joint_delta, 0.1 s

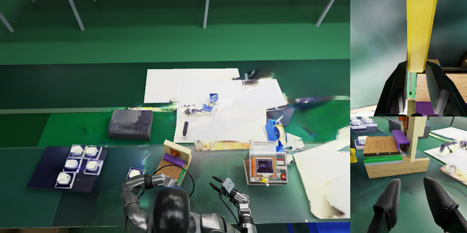R joints 15 -49 -9 -2 39 -15 55, 229 -192 127, 62 76 -19, 78 -62 5, 30. L joints -69 34 -68 -17 35 -32 -89, 199 6 97, 15 -8 -99, 43 90 -1, 21. Camera -97 -6 1178, 57 0 -82, -1 -100 -1

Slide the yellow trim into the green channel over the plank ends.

R500500500500500500500501 L467501464505495519517480
